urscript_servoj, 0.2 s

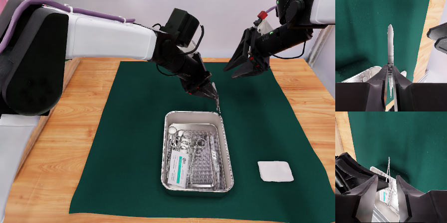R joints 2 117 95 -38 -40 20, 455 -174 137, 35 65 -67, 1 -72 -70, 31. L joints -39 132 106 -21 19 -54, 403 -121 97, 30 -66 -69, 1 -72 69, 9. Camera -69 -10 494, 71 2 -70, 2 -100 -1
servoj([0.0291, 2.0434, 1.6496, -0.6574, -0.6926, 0.3531]) # right
rq_move(162) # right
servoj([-0.6755, 2.2954, 1.8431, -0.3626, 0.3300, -0.9358]) # left
rq_move(230) # left

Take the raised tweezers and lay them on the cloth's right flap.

servoj([0.0335, 2.0486, 1.6201, -0.6546, -0.7100, 0.3593]) # right
rq_move(165) # right
rq_move(255) # left
